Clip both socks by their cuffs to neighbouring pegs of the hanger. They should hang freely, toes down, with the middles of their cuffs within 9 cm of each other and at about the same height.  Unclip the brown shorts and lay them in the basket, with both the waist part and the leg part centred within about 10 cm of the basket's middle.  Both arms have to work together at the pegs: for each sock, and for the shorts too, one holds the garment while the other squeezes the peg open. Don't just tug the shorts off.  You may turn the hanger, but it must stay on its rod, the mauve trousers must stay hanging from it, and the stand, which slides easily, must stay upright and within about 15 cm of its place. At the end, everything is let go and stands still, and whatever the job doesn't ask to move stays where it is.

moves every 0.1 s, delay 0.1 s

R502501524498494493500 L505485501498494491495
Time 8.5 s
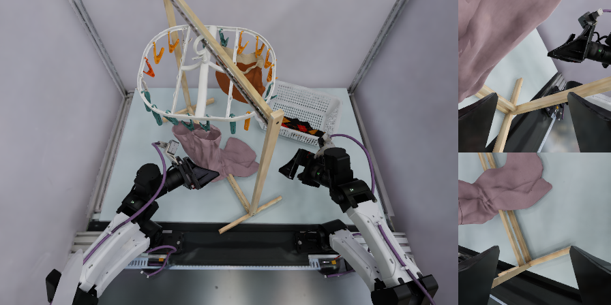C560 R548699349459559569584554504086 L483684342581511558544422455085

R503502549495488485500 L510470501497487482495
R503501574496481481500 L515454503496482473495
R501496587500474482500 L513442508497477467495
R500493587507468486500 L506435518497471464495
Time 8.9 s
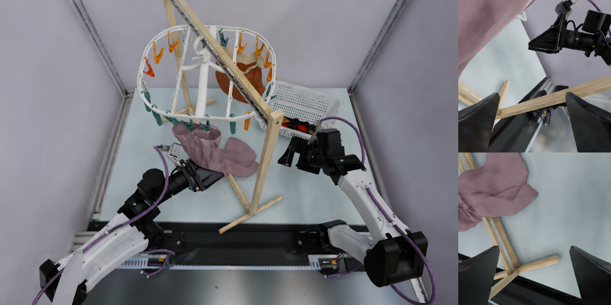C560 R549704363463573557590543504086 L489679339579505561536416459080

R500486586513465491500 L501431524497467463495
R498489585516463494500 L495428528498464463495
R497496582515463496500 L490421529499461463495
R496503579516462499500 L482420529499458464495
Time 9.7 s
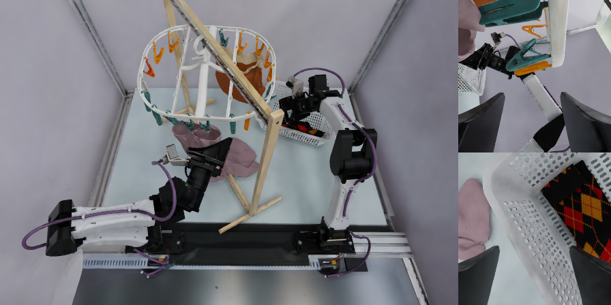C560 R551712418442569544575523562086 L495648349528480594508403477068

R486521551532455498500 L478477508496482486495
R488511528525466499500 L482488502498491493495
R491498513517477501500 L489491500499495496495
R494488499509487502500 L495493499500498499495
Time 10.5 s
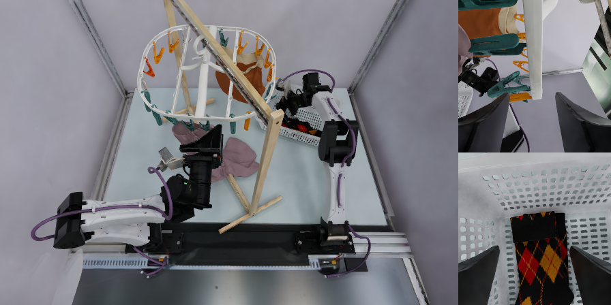C560 R548723434428561534542499591086 L490641352505482598497402482055

R498485501502498503500 L501501500500501501495
R499490500 L502502500500501502495
R500495499 L502502500500501502495
L502502500
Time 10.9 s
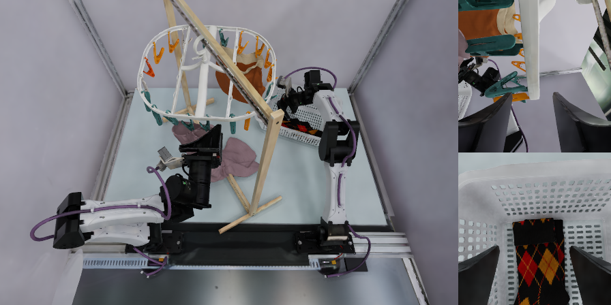C560 R548720434425557534540498592086 L489640352505482598497402482049

hold
hold
hold
hold
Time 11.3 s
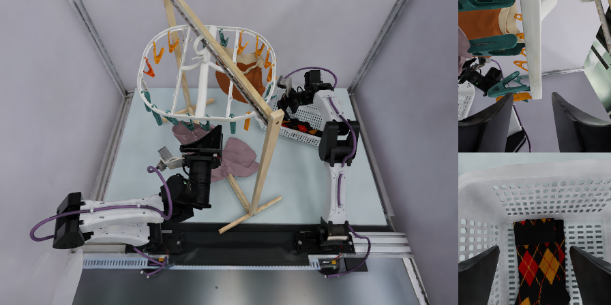C560 R548719434425557534540498592086 L489641352505483598499402483047

R498509500500499499500
R495518502500496499500
R495518502500496499500
R493525502500495499500
R493531503499495500500
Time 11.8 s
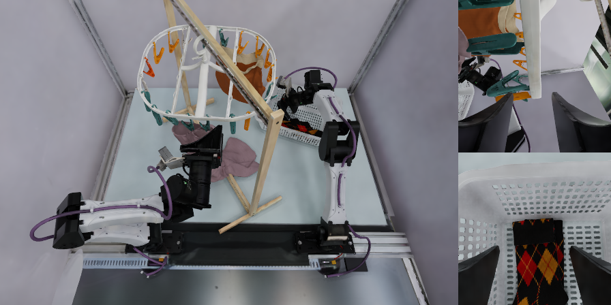C560 R548719434425557534539497592086 L490641352506482598498402482047

R492535503498494500500
R494532503498495500500
R493528503498495500500
R493523501498496500500
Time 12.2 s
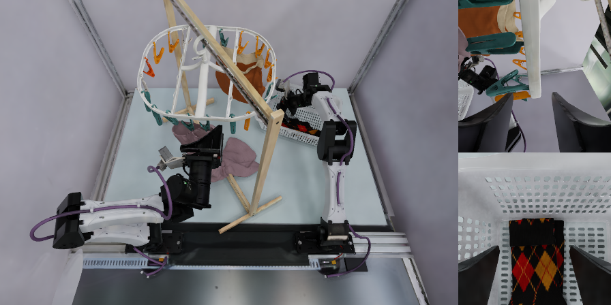C560 R547725435424558531536497593086 L490641352506482598498402482047

R492521501499496501500
R492524500498496501500
R491527499497496501500
R491529500497495500500
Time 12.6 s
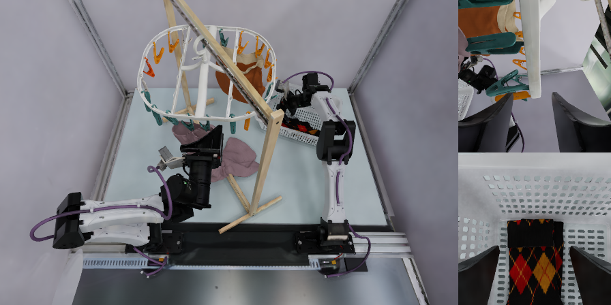C560 R547726436424557530534495594086 L490641352506482598498402482047

R492527499497496500500
R492522498497497500500
R492518497497497501500
R492516497497498501500
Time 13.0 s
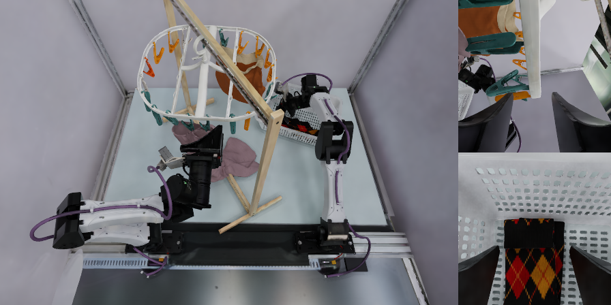C560 R547729436423557529532496595086 L490641352506482598498402482047

R492516497497498501500
R492517498497498500500
R493516498497498500500
R494513498
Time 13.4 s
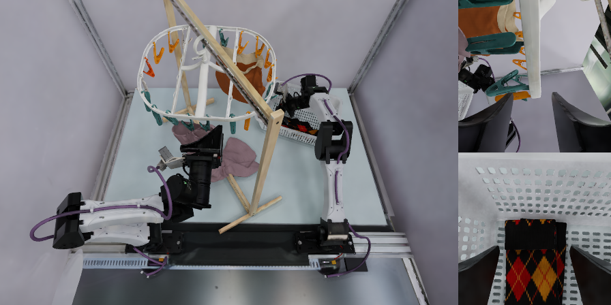C560 R546731436423557527531497595086 L490641352506482598498402482047

R497505498
R500497500
R501495501
R501495502
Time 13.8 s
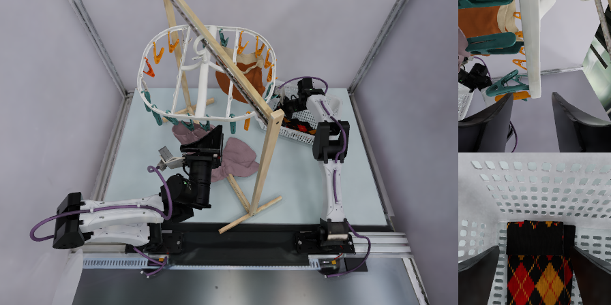C560 R545734435422558525530499595086 L490641352506482598498402482047

R501496501
R501496501
R501496501
R501496501
R501497501
R501496501
R501497501
R500499499
R498502498
R499505497
R499507497
R499502499
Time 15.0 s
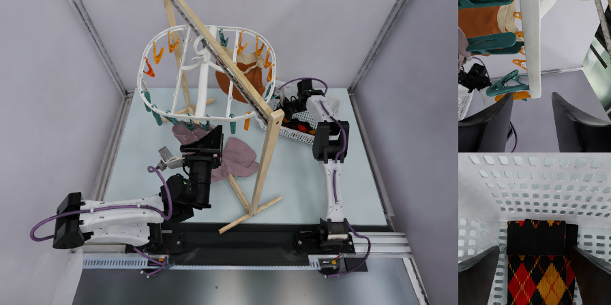C560 R545736434422558524530500595086 L490641352506482598498402482047

R499500501
R499502501
R499504500
R499506500
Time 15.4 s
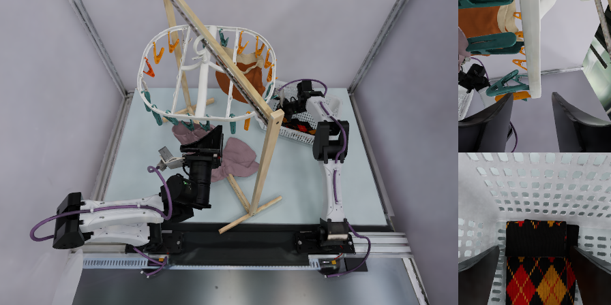C560 R544737435422557525529499596086 L490641352506482598498402482047

R500505499
R500505499
R500505498
R500505498
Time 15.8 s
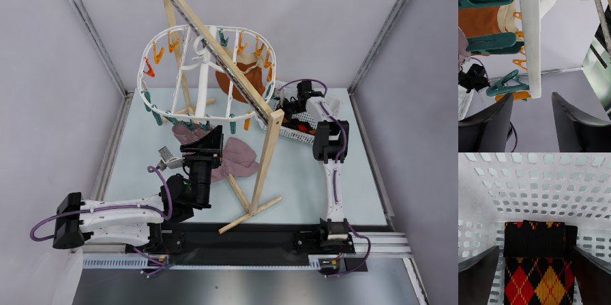C560 R544737435422557525529498596086 L490641352506482598498402482047

R500505498
R500505498
R500505498
R500504498
R500504498
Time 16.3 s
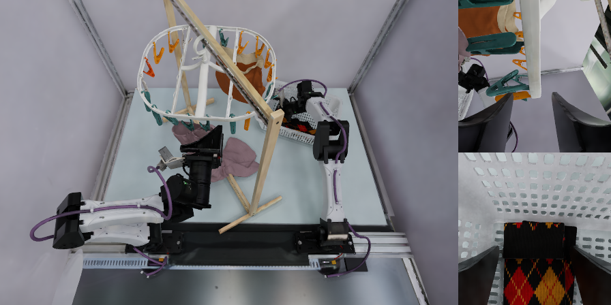C560 R544737435422557526529497596086 L490641352506482598498402482047

R500504498
R500504498
R500504498
R501504498
R500503498499501499460 L497499508500502498500
R500502498499501499460 L495497516500503497500
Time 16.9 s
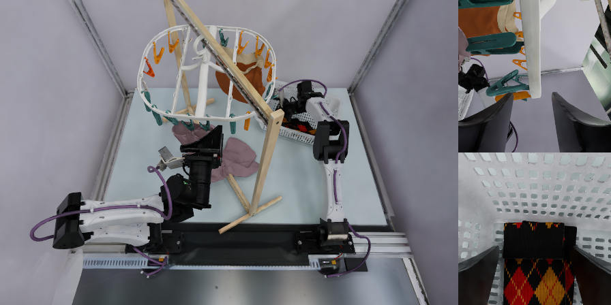C560 R544737436422557526529497596080 L490641352506482598498402482047

R500502496498500499460 L497496524500504497500
R500502496498500499460 L503495527500504499500
R500502497498500500460 L511495524500505500500
R500502496498500500460 L514493521500506500500
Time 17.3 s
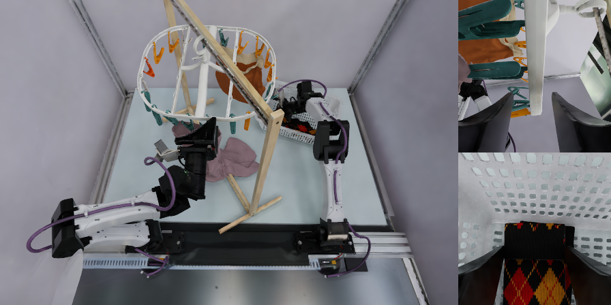C560 R544737436422557527530496595073 L486640359504482598495402482047

R500502496 L512494513500505500495
R500502497 L509495507500504500495
R500502497 L506492501500503499495
R500502497 L504491501501502498495
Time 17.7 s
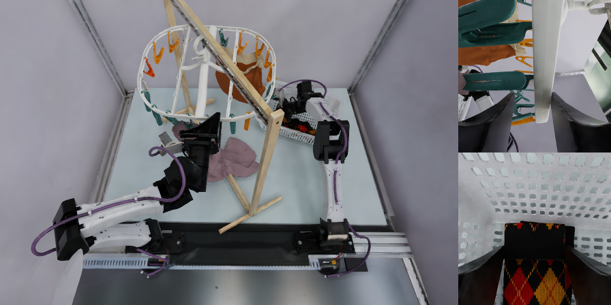C560 R544737436422557527530496595073 L489641363508483598496402483043

R500501498 L502491501501501498495
L501491501501501498495
L501492501500500498495
R500501498 L500495501500500499495
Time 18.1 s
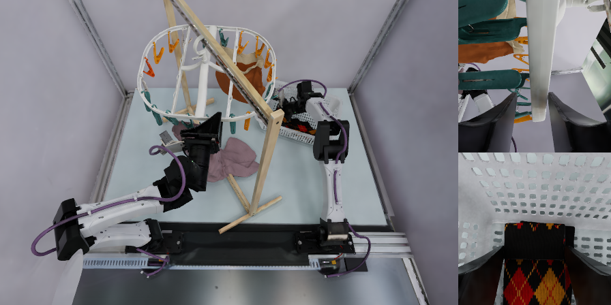C560 R544737436422557527530496595073 L489639363509482598495402483037

L500499501500500500495
L500502501500500501495
L500502501500500501495
L501502500500500501495
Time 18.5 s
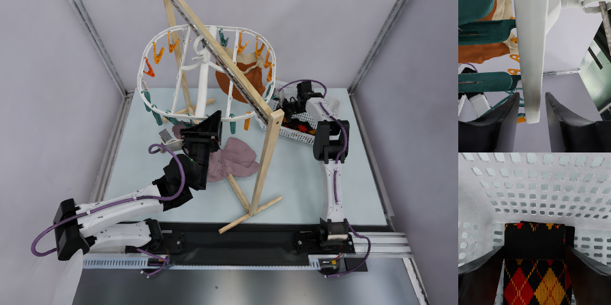C560 R544737436422557527530496595073 L489638363509482598493402482031

L501503500499500501495
L500502500499500501495
L500502500500500501495
L500500500500500500495
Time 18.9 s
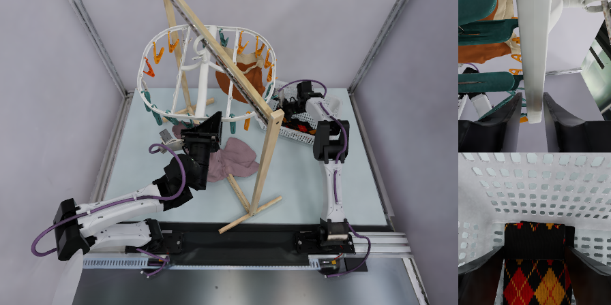C560 R544737436422557527530496595073 L489639364509482598494402483025

L499499500500500499495
L499500500500500499495
L500500500500500500495
L500500499500500500495
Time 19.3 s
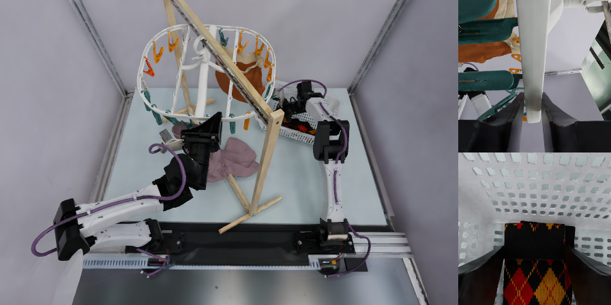C560 R544737435422557527530496595073 L489639364509482598494402483019

L500500499500500500495
L500500499500500500495
L500500499500500500495
R501488501 L501495495496500499508
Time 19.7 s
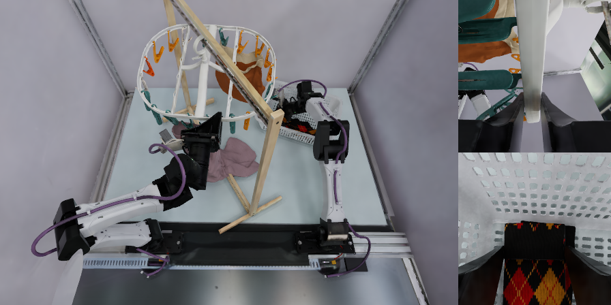C560 R544737435422557527530496595073 L489639364509482598494402483018

R502475502 L501490490492500498500
R507461505501501503490 L500487489490500497500
R511449514505502506490 L498487489489500497500
R514443521509503509490 L495490491490500496500
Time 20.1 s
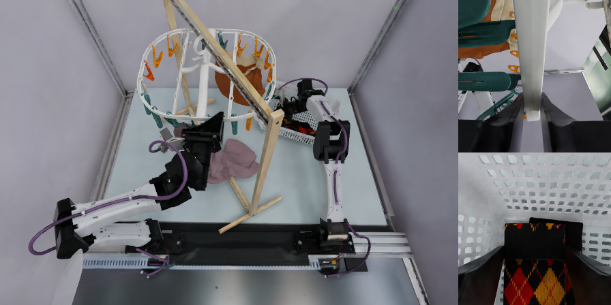C560 R545734432423559522530504595073 L491636361510488599493401488018

R516437523512504512490 L493491492490499496500
R520436523513504515490 L492492493491499496500
R522433523515504516490 L492491493491498496500
R515436523516502513490 L492494495493498497500
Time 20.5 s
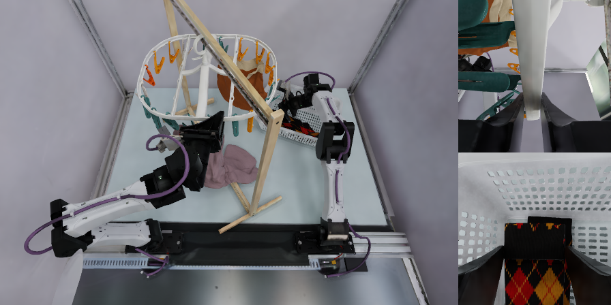C560 R548726433421555525535509593073 L491633359513496599491400497018

R513426524520501514490 L490494496493498497500
R507431522521499511490 L491497498495497497500
R511427520521500512490 L490495497494498497500
R515420521523501513490 L489492497494499496500
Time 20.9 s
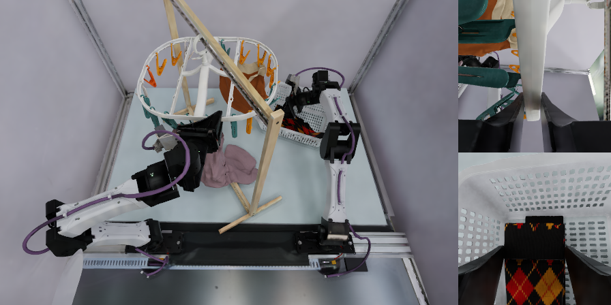C560 R552719434417549528538512592073 L490631357514502599490401504018

R515426522523501511490 L491493497495499497500
R513433522523500508490 L493495498497498497500
R514432520523500509490 L489494498496499497500
R516427520524500511490 L485491498494501497500
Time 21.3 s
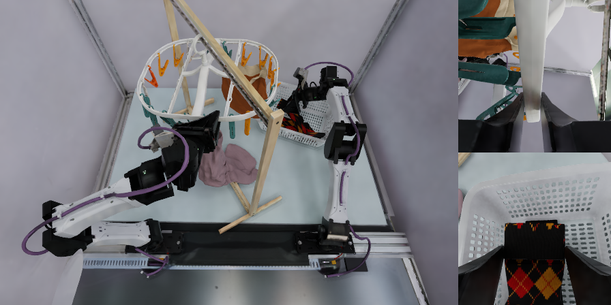C560 R555710436415542533541513590073 L489630356515507599490401508018

R514432519523500510490 L486491498495501497500
R520423519525500511490 L483490497494502497500
R516432517524499508490 L486493499496500498500
R511441515523498506490 L488494499497499498500
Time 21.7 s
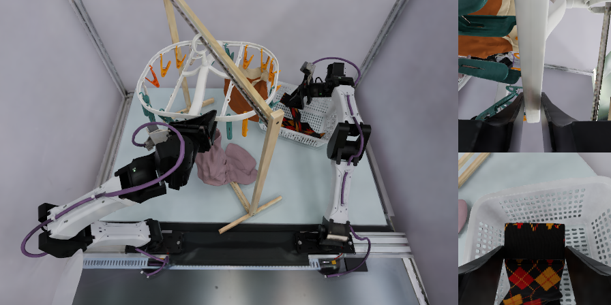C560 R558703437414535537543514589073 L487628355519512597489402514018

R514435516524500507490 L480492500496501498500
R519425517526502510490 L472489500494504498500
R519428516526502509490 L473489500495504498500
R519430515526501507490 L478489497496503498500
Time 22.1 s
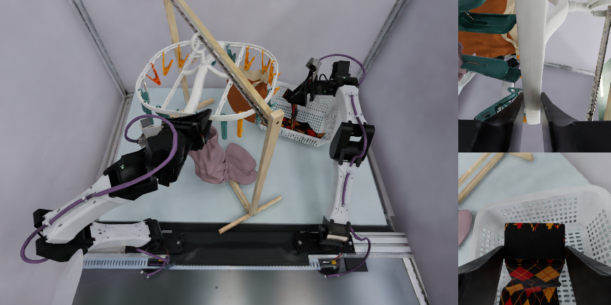C560 R561697438413528540545516588073 L482627356522517596491402520018

R517436518527502506490 L480490496497505498500
R514444518525504507490 L476490499496508499500
R515445517525506509490 L471490501496509500500
R519436519528508509490 L471490499497510501500
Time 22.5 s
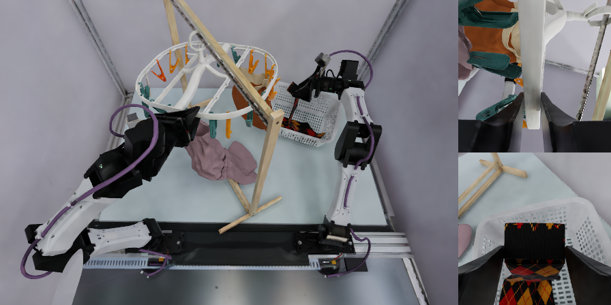C560 R564692440414520547550517585073 L475626356526523594490404526019

R519433518529506505490 L486489494499510500500
R523420516531507506490 L491489493500511500500
R519426512529505503490 L497489493501509499500
R522421509530507505490 L493488494502510500500
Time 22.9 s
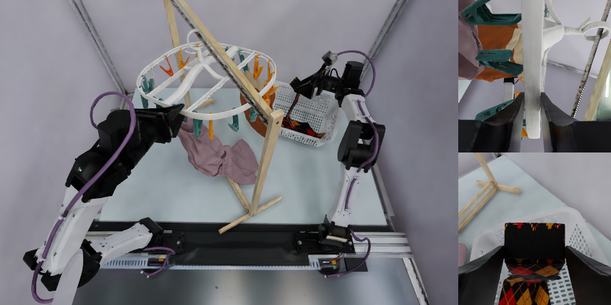C560 R567687444416509554555518582073 L466625357530527591492405531019

R519430507527506502490 L496490494502508500500
R516438505525505500490 L497490495502506500500
R519431503526506501490 L497490495502506500500
R522423500527507504490 L492490497502506501500
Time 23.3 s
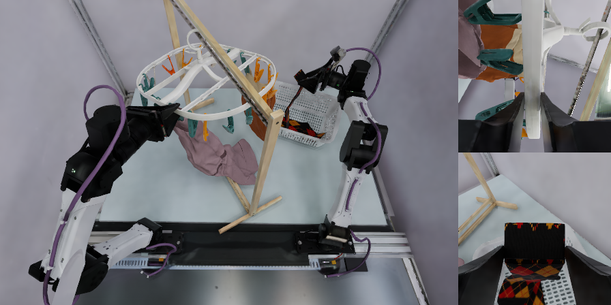C560 R569680446419500558557517580073 L464624357535528589493406532019

R522428499527507503490 L493490498503506501500
R525422497528508503490 L493490498503506501500
R519431496526506501490 L497491497503505501500
R519425491527506503490 L493490499503505501500
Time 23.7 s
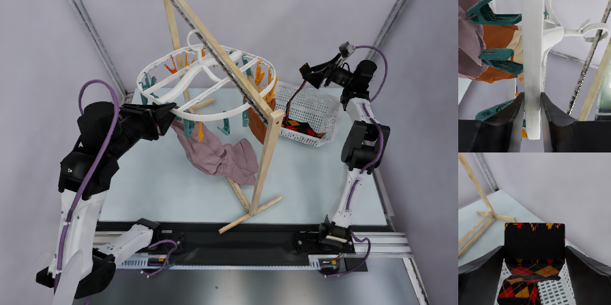C560 R573672446421491561559517579073 L462624357539529587495406533019

R521418486528505504490 L491490500503506501500
R519425487527505503490 L493491499503505501500
R522421484528506504490 L492491499503506501500
R517430486527505501490 L496491498503505501500
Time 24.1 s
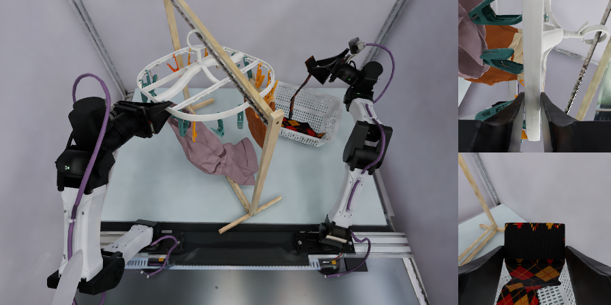C560 R576664446424482562560517578073 L459624358542530586497406535019

R513437487525505499490 L497491498503503501500
R510445489524505497490 L492491502504506502500
R509450490522505496490 L484492505504508502500
R509451491522505496490 L476492511504512503500
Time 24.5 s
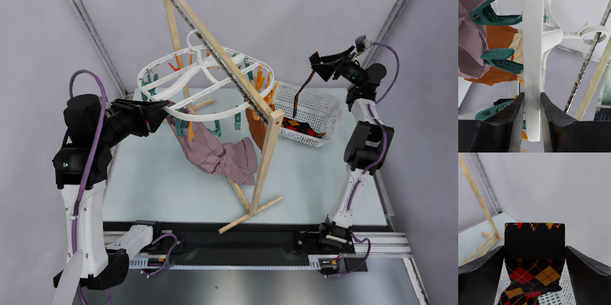C560 R578659445425477562560516578073 L457623358545530584498406535018

R509452491522505496490 L474494515504515504500
R508455491521504495490 L477495517505519504500
R505464491517503496490 L478497518506521504500
R502476492512502497490 L481501520507520502500
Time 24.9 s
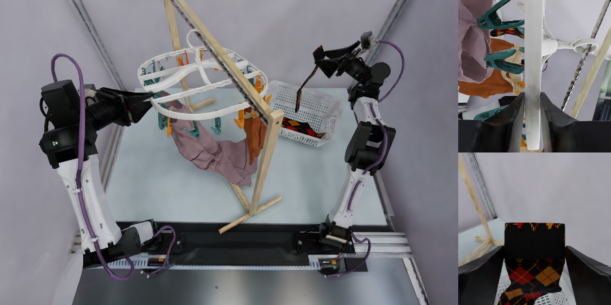C560 R580652444427472562563508578073 L447622365553531579503406534018

R499488495508501498490 L483504521508519500500
R498498499504500499490 L487511524509517498500
R499505502 L489511524511515496500
R499508503 L492512525512513495500
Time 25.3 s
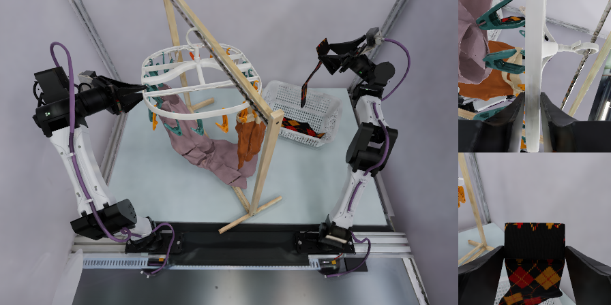C560 R580645442427467560564498577073 L441625374567526569505405530018

R499509504 L493513525512511494500
R500509504 L495512523511508493500
R501509504 L498510521510506493500
R501509504 L500507519508504494500
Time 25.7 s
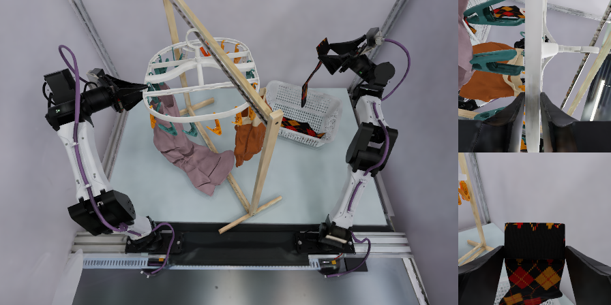C560 R580645442427467559564497577073 L440631380577515562500403522018

R501509504 L501503515508502495500
R501509504 L500498510507500497500
R501509504 L501499507506500497500
R501508504 L502498506506500497500
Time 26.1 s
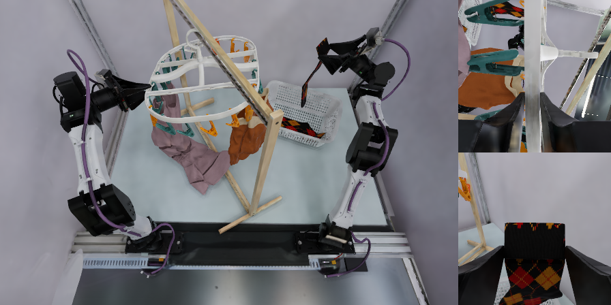C560 R580645442427467559564497577073 L440634385580507560495402519018

R501508503 L503500505505500497500
R501507503 L503501505505500497500
R500504502 L504501505505500496500
R500502501 L505501504505500496500
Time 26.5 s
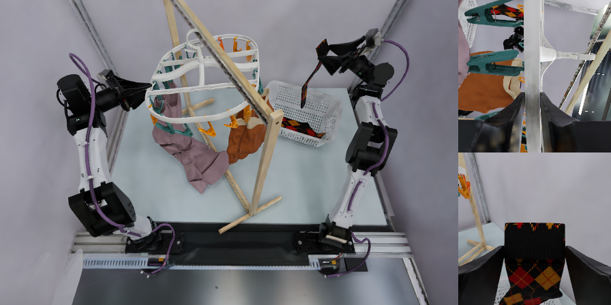C560 R580646442427467560564498577073 L440635386580503560491402517018

L504500502504500497500
L502497501504499499500
L501496500503499500500
L501496500503499500500
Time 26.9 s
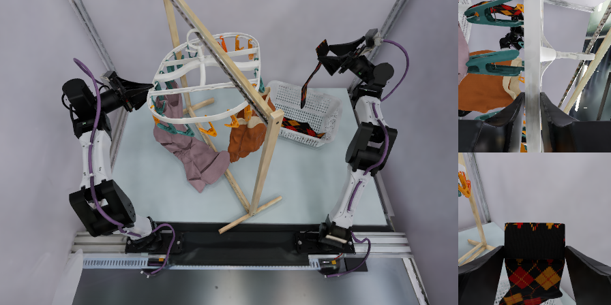C560 R581647442427468560564499577073 L441636387581500559488402516018

L501496500503499501500
L501497500503499501500
L501497500503499501500
L500497500
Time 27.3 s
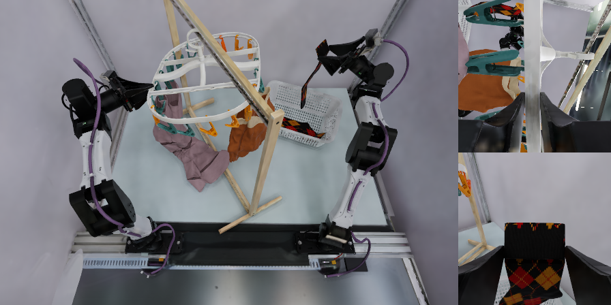C560 R581647442427468560564499577073 L441636387581499559488402515018

L501498500
L501498500
hold
hold
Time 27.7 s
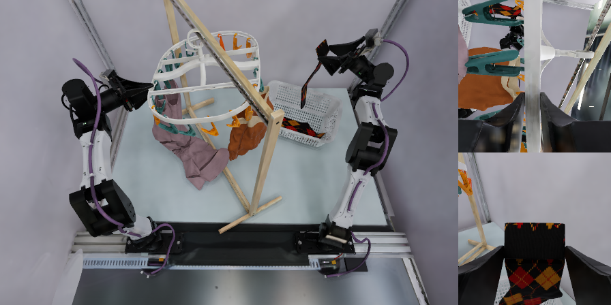C560 R581647442427468560564499577073 L441636387581499559489401513018

hold
hold
R493484483498503500490 L501499499500499500528
R486468467497507500490 L501499500500499500528
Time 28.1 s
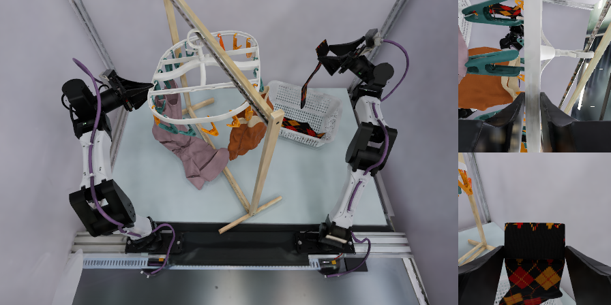C560 R581647443427468560564500577073 L441636387581498559489401513021

R485460445495512499490 L500500500500499500521
R485440427499515496490 L499502501
R496447418501517491490 L498504503
R509470420499519488490 L498504502
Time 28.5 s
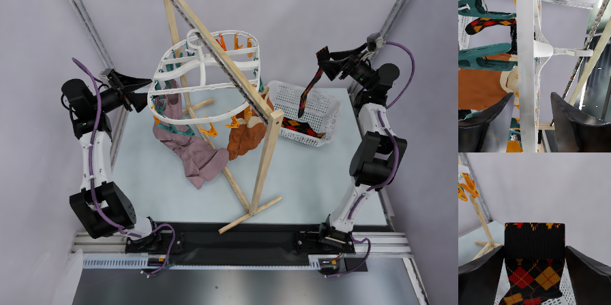C560 R578642429434474570571508570073 L442634386580498559489401511045

R528508433492520487490 L484504491
R543536445487521488490 L469504480498501499500
R551549453484521488490 L471503468505491503505
R549551453484518489490 L481498458514481508505
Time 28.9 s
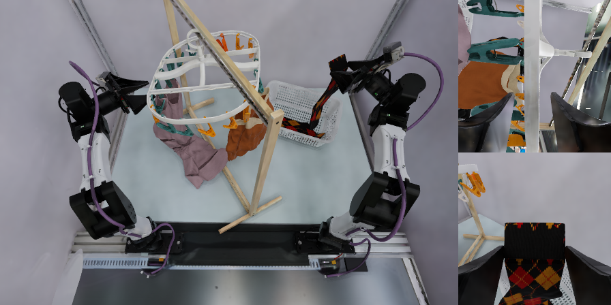C560 R585637407446483583584501554073 L437636385578498562487402513045

R545545449486516488490 L501495450522475513505
R542540445488513488490 L510489450528470518500
R538537441488511489490 L507493457531465519500
R534537439489509491490 L501499465530462517500
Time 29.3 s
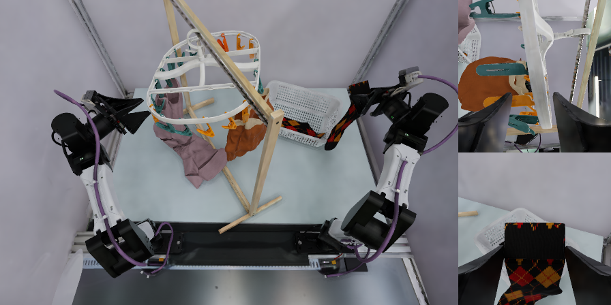C560 R604650393466501594594499534073 L438636368564493577496400494050

R527538436489507493490 L503509468531463515505
R520539433489506495490 L508512467533465515505
R509538431490504497490 L520522471534474518505
R500539431491503498490 L528530477533482521500
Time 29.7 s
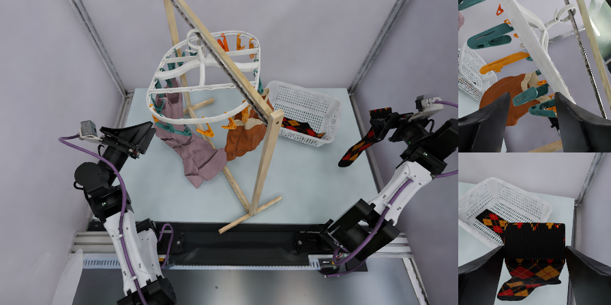C560 R619660374485515598599496516073 L445640353542473587518409464055

R479548443490496500490 L531532490530487523500
R462556457489490501490 L532531501527488525500
R444561481488481501490 L534523508526486528500
R435561498487475501490 L537517510527484530500
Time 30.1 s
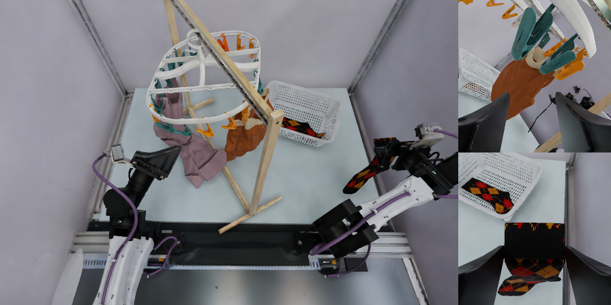C560 R620674357491529595599496511073 L462653346551460576532427440056

R430554511489471498490 L539511512528480533500
R432548516490469495490 L540512515527477534500
R433540518494469495490 L539511515526473537500
R434531521498469496490 L536508513527470538500
